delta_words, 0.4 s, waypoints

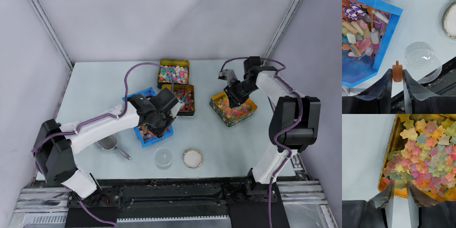R 285 751 524, -33 91 26, 67 3 74, 18. L -39 715 357, 23 93 30, 76 1 -64, 13. Camera 859, 0 85 53, 100 -1 0

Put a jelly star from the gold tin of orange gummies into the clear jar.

R tipaway 0 close 18 L right 10 down 5 near 45 ccw 2 tipright 1 close 13
